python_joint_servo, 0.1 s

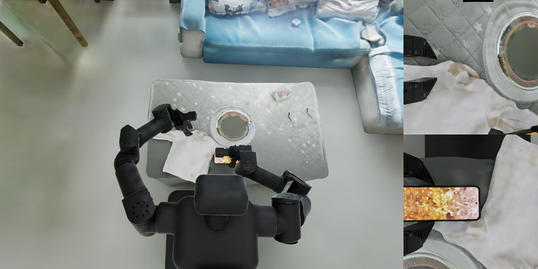R joints -17 -37 58 -119 51 64 86, 315 -130 51, 0 8 -100, 100 0 0, 67. L joints -72 32 -101 -65 30 21 -48, 498 121 41, -1 -33 -94, -100 0 1, 34. Camera 45 49 1335, 31 0 -95, 1 -100 1
right.servo_j([-0.299, -0.640, 1.013, -2.078, 0.884, 1.125, 1.497])
right.gripper.move(0.067)
left.servo_j([-1.252, 0.561, -1.771, -1.141, 0.519, 0.369, -0.841])
left.gripper.move(0.034)

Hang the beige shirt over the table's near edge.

right.servo_j([-0.334, -0.658, 1.048, -2.083, 0.836, 1.152, 1.467])
right.gripper.move(0.026)
left.servo_j([-1.246, 0.548, -1.770, -1.089, 0.507, 0.326, -0.855])
left.gripper.move(0.035)
